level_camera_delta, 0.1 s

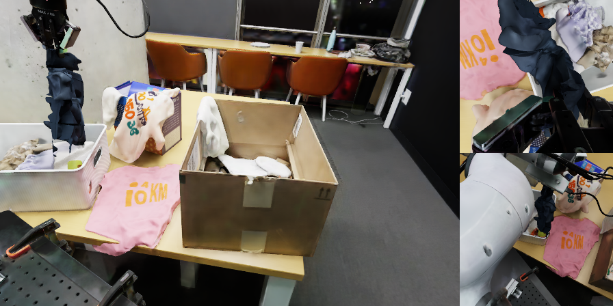R -439 187 731, -13 99 0, -98 -13 17, 22. Camera 627, 3 53 85, 100 -6 0

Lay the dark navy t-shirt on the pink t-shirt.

R537501480501518499478
